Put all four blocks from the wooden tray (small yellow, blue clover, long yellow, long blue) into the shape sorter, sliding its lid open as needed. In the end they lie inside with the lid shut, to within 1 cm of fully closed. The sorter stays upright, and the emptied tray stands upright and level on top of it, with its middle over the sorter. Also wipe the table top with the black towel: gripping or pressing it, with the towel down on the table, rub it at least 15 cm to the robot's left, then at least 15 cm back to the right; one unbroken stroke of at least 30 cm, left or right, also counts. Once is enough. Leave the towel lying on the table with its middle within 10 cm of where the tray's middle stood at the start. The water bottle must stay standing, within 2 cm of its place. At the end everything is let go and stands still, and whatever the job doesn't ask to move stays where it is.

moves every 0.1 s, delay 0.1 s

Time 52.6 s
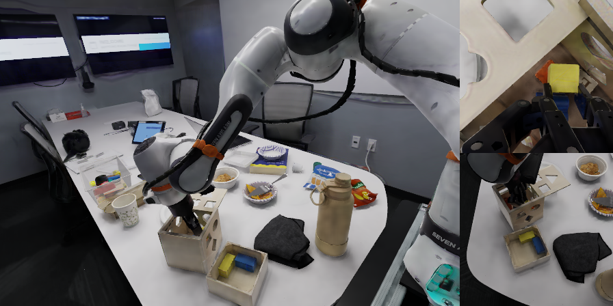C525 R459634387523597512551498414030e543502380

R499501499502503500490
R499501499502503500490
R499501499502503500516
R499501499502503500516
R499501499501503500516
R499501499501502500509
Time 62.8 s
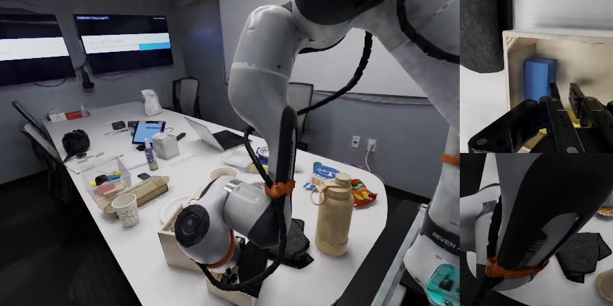C525 R491644360519589542461547420018e539487361

R500494491487501505500
R501489492481500508500
R504484496477500510500
R509479502476499510526
R511477505476498510526
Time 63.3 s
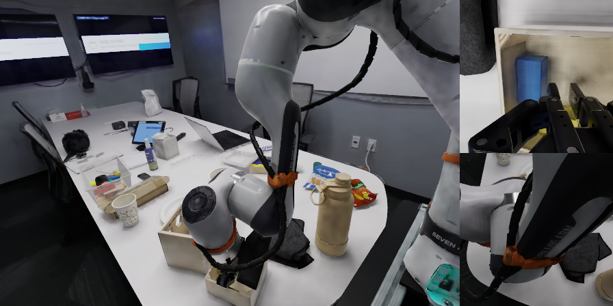C525 R490644360512596526457528414020e545486367

R513478506476498510523
R513479505477498511515
R510483501483499508506
R508486497489499505500
R504488493494499503500
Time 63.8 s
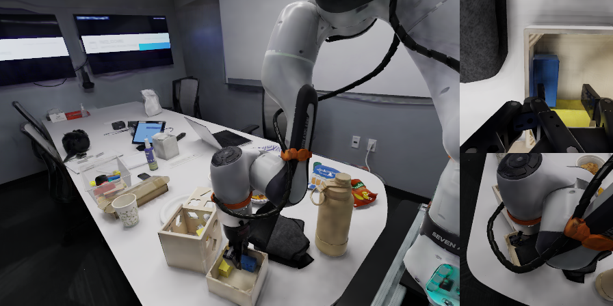C525 R493640365502600503455503411044e556483377

R501491491497498502500
R500500500500500500500
R500500500
hold
R498498499
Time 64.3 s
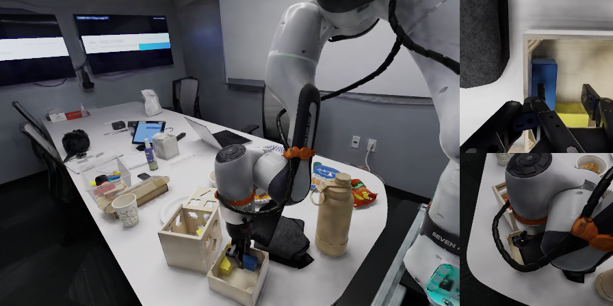C525 R494641364502600502455503411044e557483378

R497498499
R497497499e502500501
R497497500e502500502
R497497500
R497497500
R498498499
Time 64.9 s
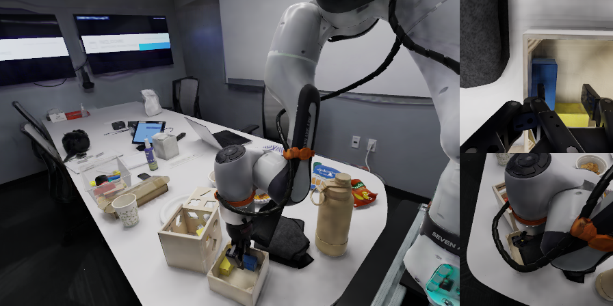C525 R494640364502600502455503411044e557483378

hold
hold
hold
R502500501
R502501500
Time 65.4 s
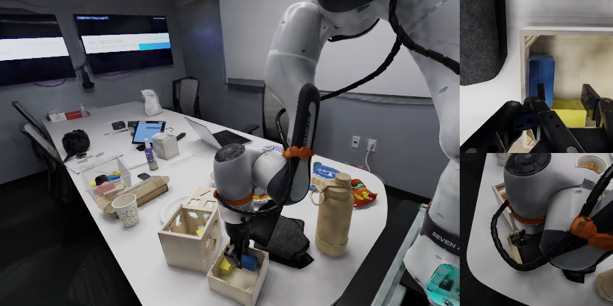C525 R493640364501600502455502411044e557483378

R502501499
R502501499
hold
hold
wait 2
R500499500506500497475
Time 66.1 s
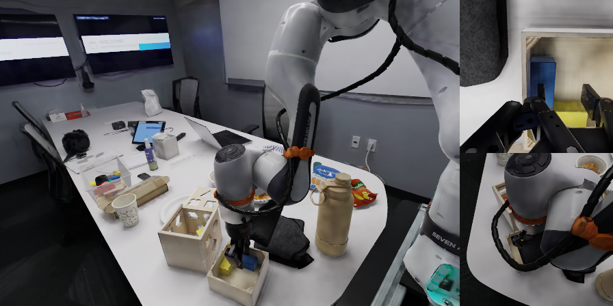C525 R494640364501600502455502411044e557483378

R500499501512500494475
R499499500517500491478
R494497501520499491487
R492495502522499491500
R492494505523499491500
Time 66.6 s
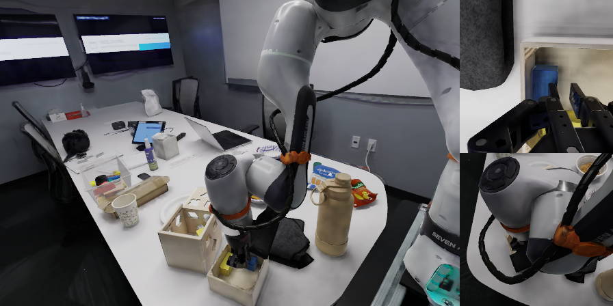C525 R495641363512598518456522413019e552483372

R493494508523499491500
R493495508523499491500
R494497507516499494500
R494500504509500496500
R496506505504500498500
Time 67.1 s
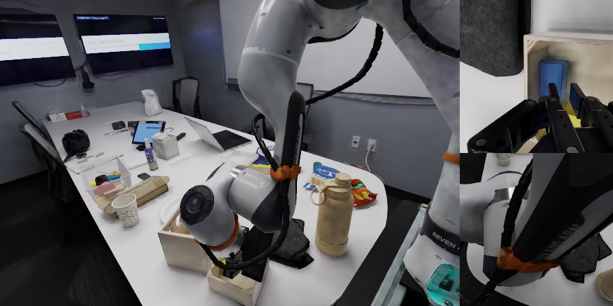C525 R494639363520589541460546421019e544483363

R498510507
R499511506
R499513504
R498513502
R497512501
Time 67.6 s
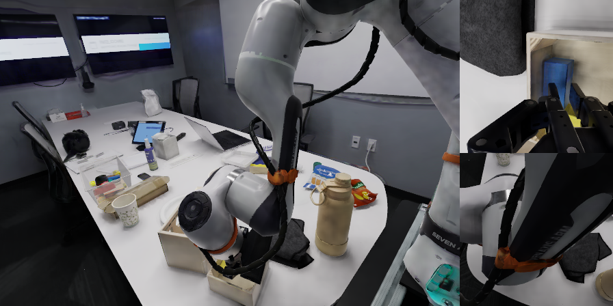C525 R495641365522588542460548422019e543485363

R497509500
R496507500
R496505499
R495504499
R496504499
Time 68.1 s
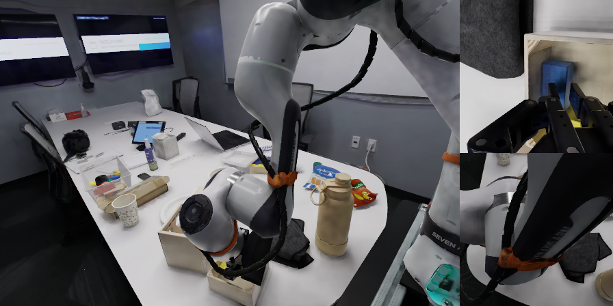C525 R495642366522588542460548422019e542486364

R496504499
R497503498
R498502498
hold
hold
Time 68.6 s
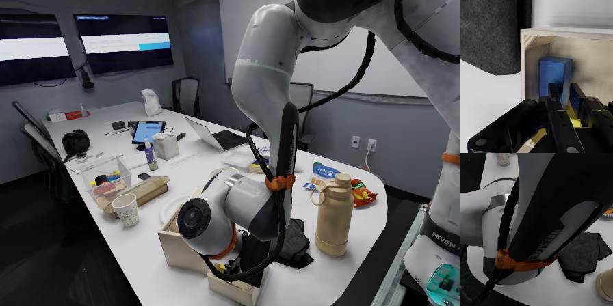C525 R494643366522587544461549422019e541487363

hold
hold
hold
hold
R502499500
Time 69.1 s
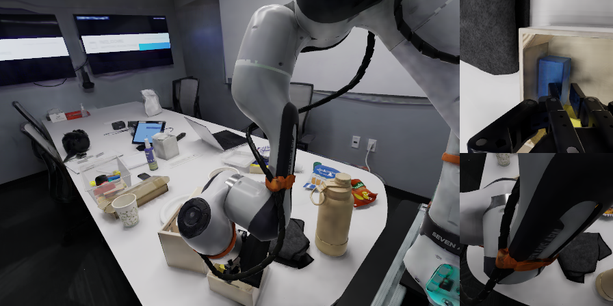C525 R494643366521588543461548421019e541487363

R502499500
R502500500
R503501501
R503501501
R503502501
R502502500
R502502500
R502502500
R502502500
R502502500
R502502500
R500502498
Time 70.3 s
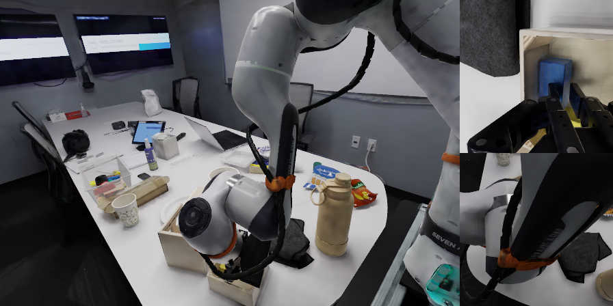C525 R494644366522588543461548422019e541487363

R498501495499500500500
R497501493
R496501490
R495501488498500501500
R494501485
R494501484
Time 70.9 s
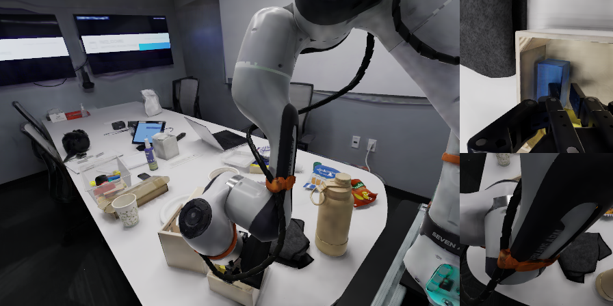C525 R494644364521588542461547421019e540488363

R495503484
R496504488
R497505491
R498500493494501503500
R498496494487501506500
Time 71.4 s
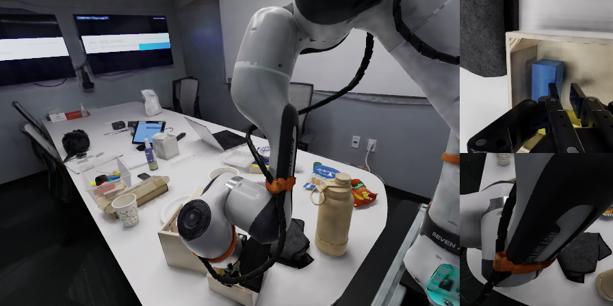C525 R493644362520589541461545420020e542487364

R499491494482501509500
R501486497479500511500
R505482503479500510500
R507480505479499510500
R507480507480498510524
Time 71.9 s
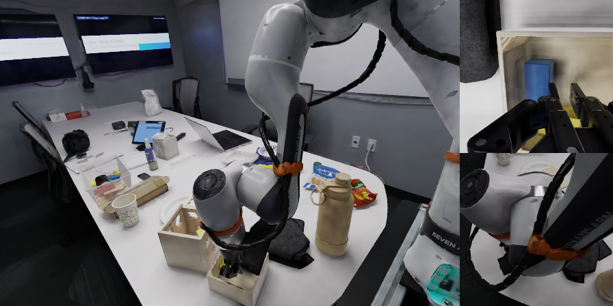C525 R492643361509598516453518413020e549485372

R507482508481498510524
R506486505487497507522
R505489501493497504513
R503492496497497501505
R500493493500497500500
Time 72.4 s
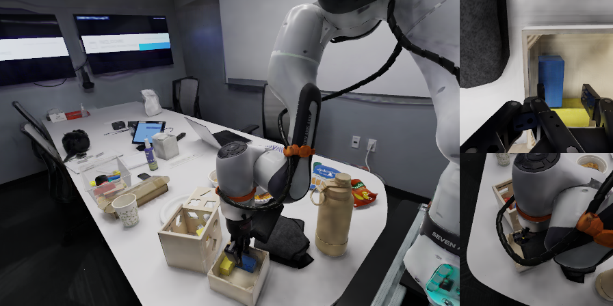C525 R494640365499600499452498412044e559483380

R500500500500500500500
R500500500
hold
hold
hold
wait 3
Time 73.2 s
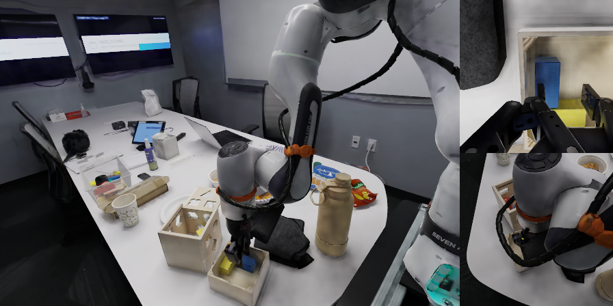C525 R493640364499600498452498412044e559483380

hold
hold
hold
hold
R500499502
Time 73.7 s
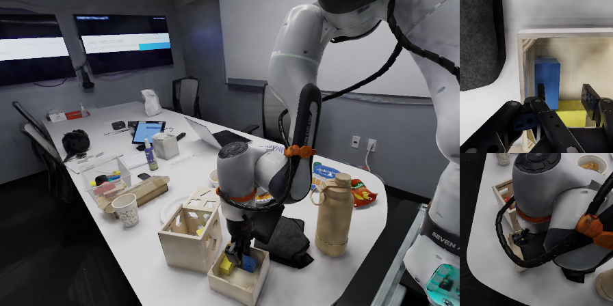C525 R494640364499600498452498412044e559483380

R500499502
R499499502507500497474
R498499501513499493474
R498499500519498490476
R496498501523497488486
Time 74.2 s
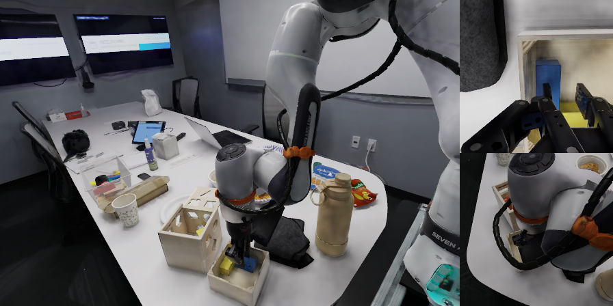C525 R494640363504600504452506412023e556482376

R496498504525497488495
R496498507526497488500
R497500510525498488500
R497501511525498488500
R496503510518498492500
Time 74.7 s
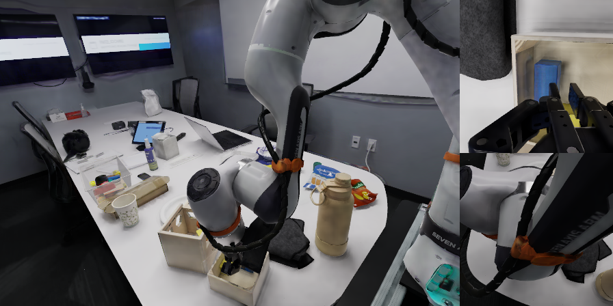C525 R494638362518593533458538418017e547481364

R496507508511498495500
R499512509505499498500
R501516511503500498500
R502518512
R501519509
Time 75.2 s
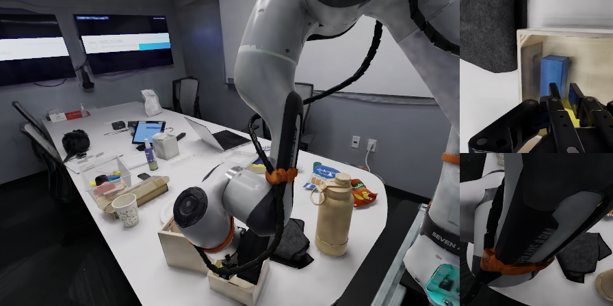C525 R493638363521589540459545421017e543483360

R500518507
R499515505
R499512504
R498510504
R499509504
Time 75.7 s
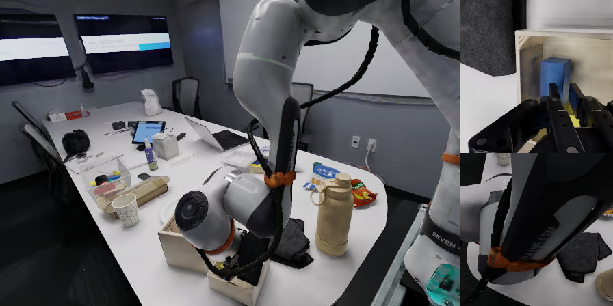C525 R493641364521589540459546421017e542485361

R499508503
R500506502
R500504501
hold
hold
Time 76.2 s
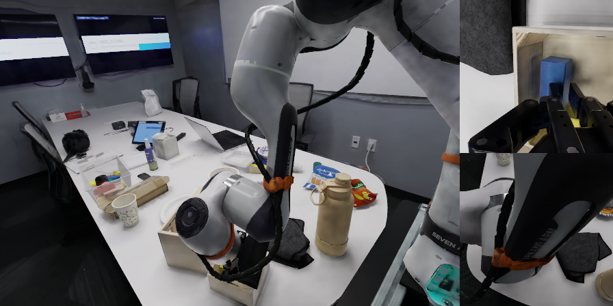C525 R493644365522588542460547421017e540487362

R500497499
R501497499
R501498500
R502498500
R502498501
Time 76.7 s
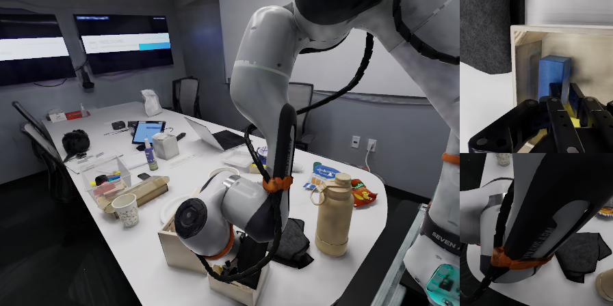C525 R493643365522588542460547421017e540488363

R502498500
R502499500
R502499499
R502499499
R501499500
R501498500
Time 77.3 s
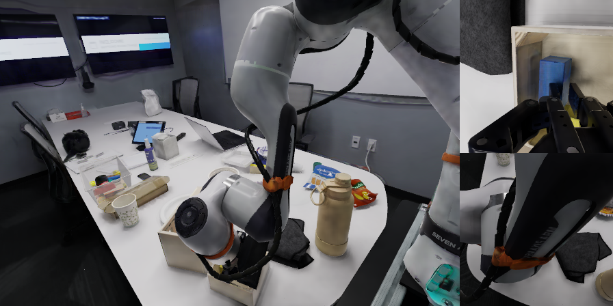C525 R493643365522588542460547421017e540488363

hold
hold
hold
hold
hold
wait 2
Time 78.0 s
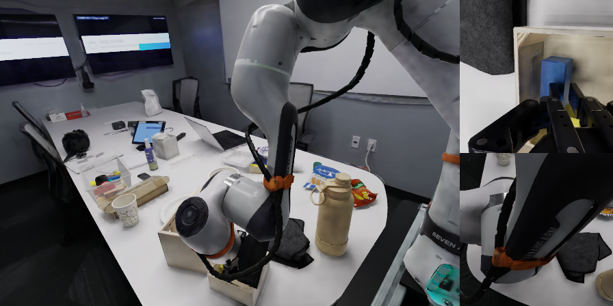C525 R493643365522588542460547421017e541487363

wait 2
R499501499
R500503500
R500505501
R500506501
R501508502
R501509503
R501510504
R501511504
R499512500
R498512496
R496512493
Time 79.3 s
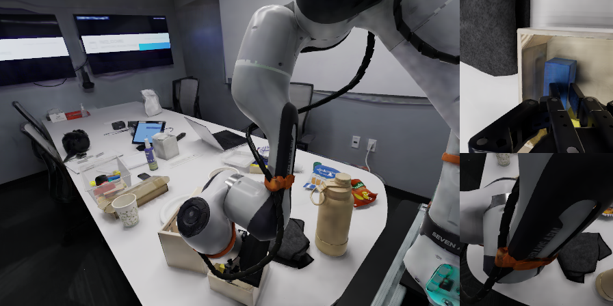C525 R494643365522588542461548422017e541487363

R495511491
R493510490
R492510489
R493511492
R494512495
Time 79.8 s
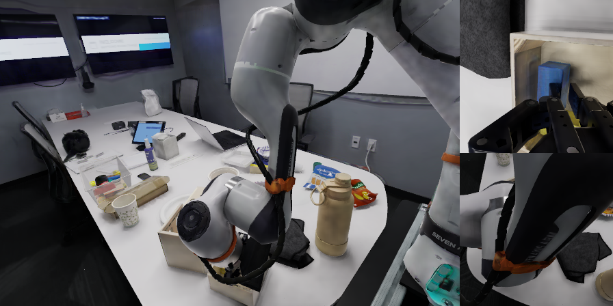C525 R494644363522588542461548421017e540488362

R495514497
R495515498
R495501498
R495488497
R495488497
R496490498
R501495500
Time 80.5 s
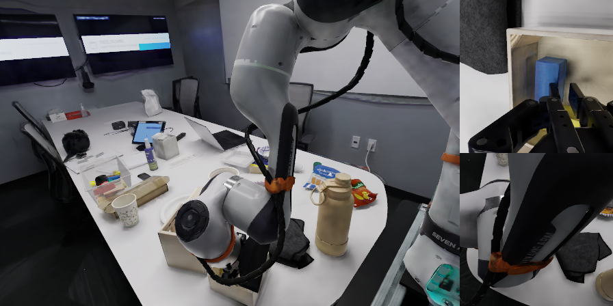C525 R492642363520588543461547421017e540487362

R504500501
R500500500500500500500
R500500500
hold
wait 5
R501499503497500501526
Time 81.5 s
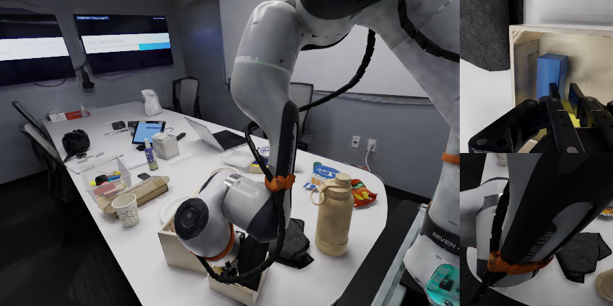C525 R492642363520588543461547421017e541486362

R503498506493501503526
R504498508490501504524
R507497511488501504515
R506497509490500503506
R504498505493500502500
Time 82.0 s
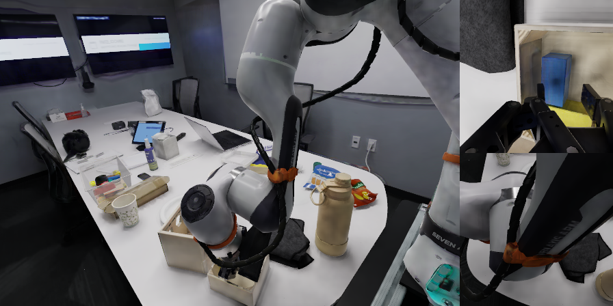C525 R493641366517592535457539419044e544484364

R502499499495499501500
R500502496496499500500
R499505496496499501500
R499507498496499501500
R500509500496499501500
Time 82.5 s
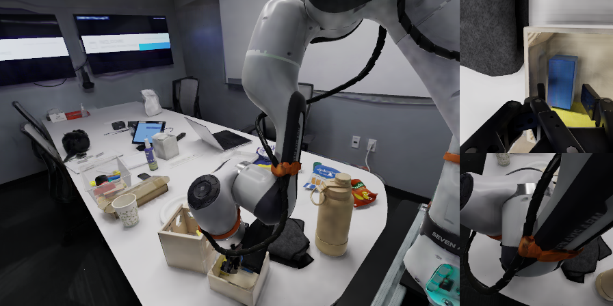C525 R494641366516593533457536418044e546483366

R500512501495499501500
R500513502495499501500
R499512502496499501500
R499511501497498501500
R498510500497498500500
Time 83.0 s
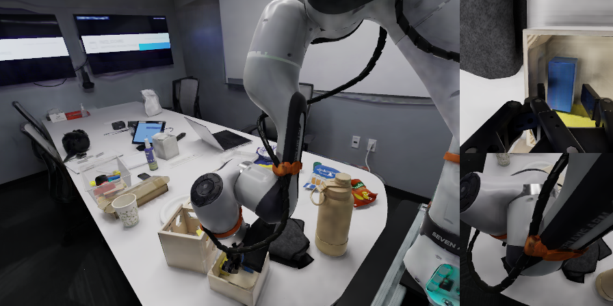C525 R494642367515594531456535417044e546484367

R498509500497499500500
R498508500
R498508501
R497506501
R497504501
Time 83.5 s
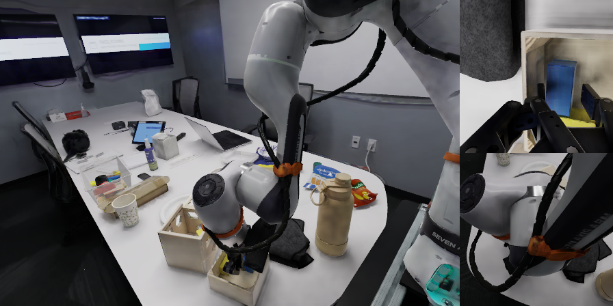C525 R495644366515594529457533416044e546485368

R497502501
R498500500
hold
hold
hold
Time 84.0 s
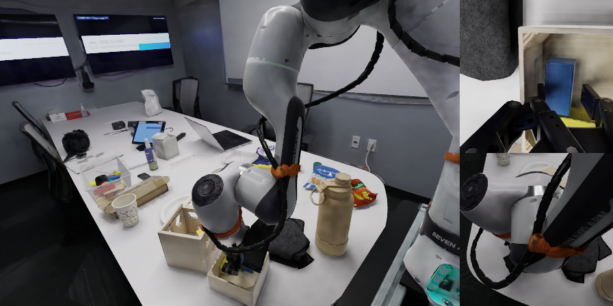C525 R494645367515595528457532416044e546486369

hold
R501500501
R501502502501499501500
R501504501
R502507501
R501507498499501501500
R500506495498502501500
R498504494495502503500
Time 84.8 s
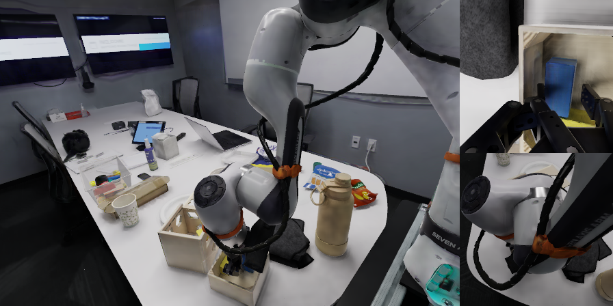C525 R494646367514595528459531415044e546487370

R497503493493502504500
R497502494490502506500
R500501495488502506500
R502501496486501507500
R504500496485501507500
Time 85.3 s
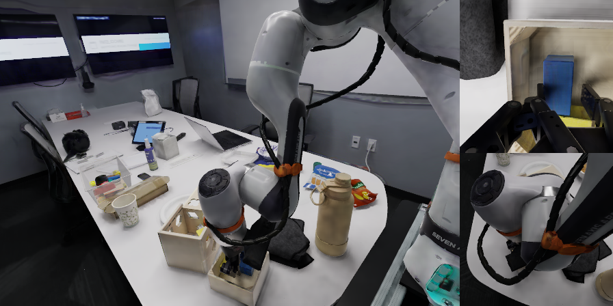C525 R491647365507598517456519412044e548487373

R505499495485501507500
R505498494485501506500
R504498493489500504500
R503498492492501502500
R503499492496501500500
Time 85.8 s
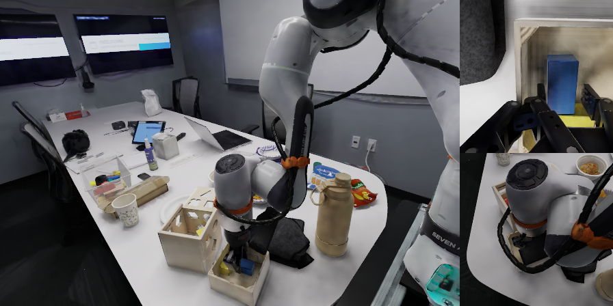C525 R491646365499600503456502410044e553488380

R504500492497501499500
R504500493498502498500
R504499494498502498500
R503499495
R503499498
